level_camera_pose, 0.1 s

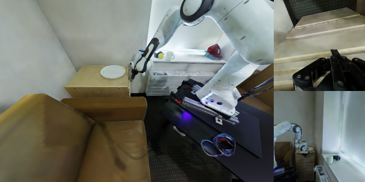R -32 559 703, -26 96 3, -13 -1 -99, 0. Camera 682, 4 72 69, 100 -5 0
R492640426474596503487499401000

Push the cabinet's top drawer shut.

R490639427473596504486500401000
